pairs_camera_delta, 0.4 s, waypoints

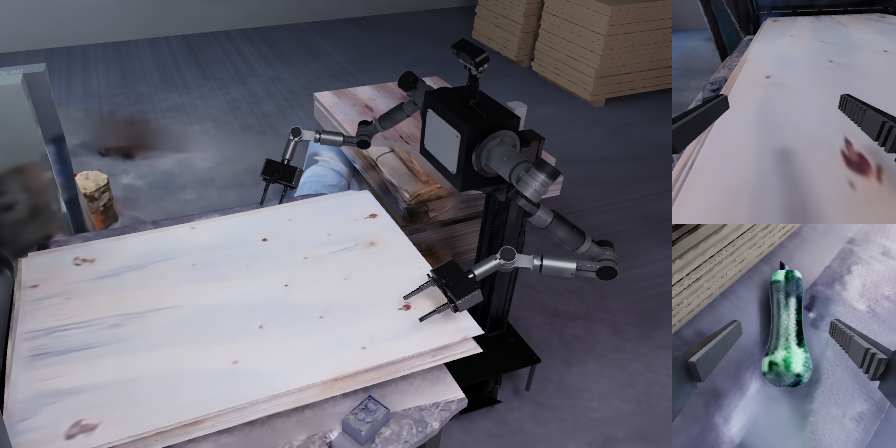R -262 -77 2362, -33 94 -3, -86 -29 42, 73. L 226 238 1687, -88 48 -6, -34 -51 79, 92. Base. Camera 1328, 0 -83 -56

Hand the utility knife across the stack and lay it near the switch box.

R: position x=-9 y=+42 z=+13 rotation rx=+0.1 ry=+0.1 rz=-0.1 grip=-1 | L: position x=+0 y=+0 z=+0 rotation rx=-0.1 ry=+0.0 rz=+0.0 | base forward=+0 left=+0 turn_left=+0.0
